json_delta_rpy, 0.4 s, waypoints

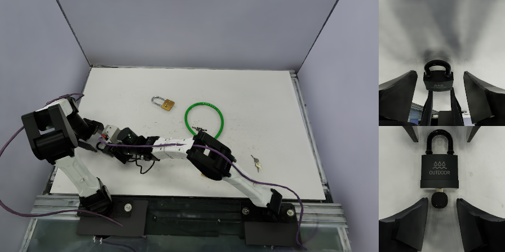R 235 300 25, 29 78 -55, 94 -35 1, 43. L 270 401 31, -2 -9 -100, 94 -35 1, 75. Camera -188 -23 925, 53 2 -85, 3 -100 -1

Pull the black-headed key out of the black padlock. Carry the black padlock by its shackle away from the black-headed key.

{"right": {"position": {"x": -2.3, "y": 2.2, "z": 4.1}, "rotation": {"roll": 0.2, "pitch": 0.0, "yaw": -0.2}, "grip": 0.46}, "left": {"position": {"x": -4.4, "y": -1.2, "z": -16.2}, "rotation": {"roll": -0.5, "pitch": 0.9, "yaw": -0.4}, "grip": 0.72}}
